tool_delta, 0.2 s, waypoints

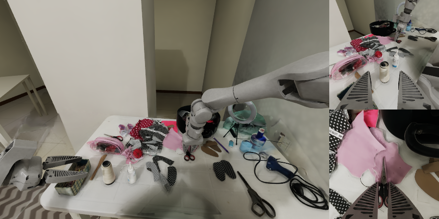R 145 598 559, -3 97 24, 100 0 10, 24. L -318 445 332, 63 57 52, 64 0 -77, 79. Base. Camera 616, 1 49 87, 100 -1 0

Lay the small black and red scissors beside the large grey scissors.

R499499499500500500476 L500500500500500500501 B500500500
